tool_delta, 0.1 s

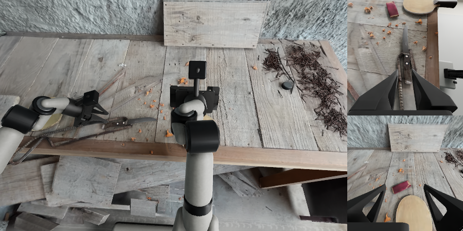R 52 436 334, 4 50 87, 100 0 -5, 89. L -267 561 305, 67 74 7, 10 1 -100, 31. Base. Camera 624, -2 88 48, 100 2 0

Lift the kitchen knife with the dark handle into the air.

R500500500500500500499 L503501505499500501501 B500500500
